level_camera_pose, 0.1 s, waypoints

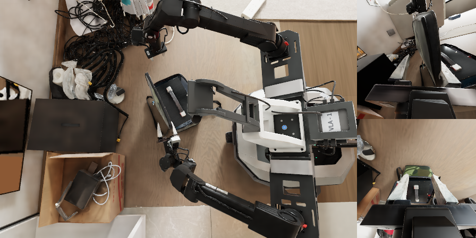R -109 946 506, -1 100 0, 90 1 43, 54. L -66 932 145, -24 -5 97, 90 36 25, 59. Camera 1193, 0 98 18, 100 0 0
R473736376499600500590501543054 L484733286476495597590536525059

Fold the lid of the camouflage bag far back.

R473736376499600500590501543055 L479735284469496595594513531060
